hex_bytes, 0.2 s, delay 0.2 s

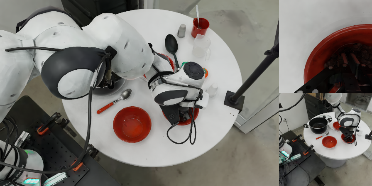R 166 920 365, -1 100 -5, -45 4 89, 11. Camera 950, 0 89 46, 100 0 0

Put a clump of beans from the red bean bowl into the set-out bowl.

8007FC7FC7F37FE7FEE1C
